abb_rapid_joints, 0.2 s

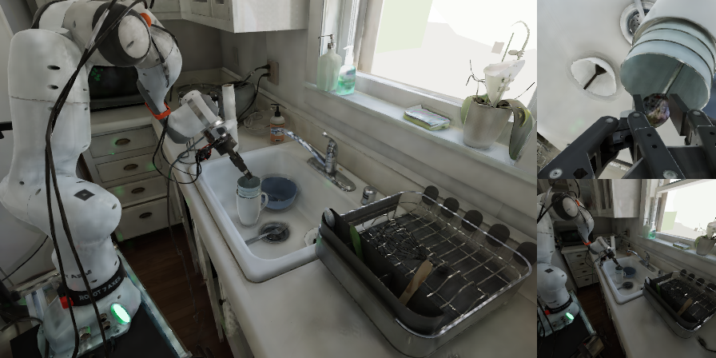R joints 21 18 2 -124 -53 126 91, 547 94 30, 23 -60 -77, 53 74 -42, 30. Camera -14 -593 589, 58 60 -55, 72 -70 0
MoveAbsJ [20.9,18.1,2.4,-123.7,-53.3,125.8,91.3], vmax, fine, tool0;
g_MoveTo 29.8;

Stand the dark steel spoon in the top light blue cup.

MoveAbsJ [21.1,19.3,2.0,-124.0,-54.5,126.6,93.6], vmax, fine, tool0;
g_MoveTo 0.3;
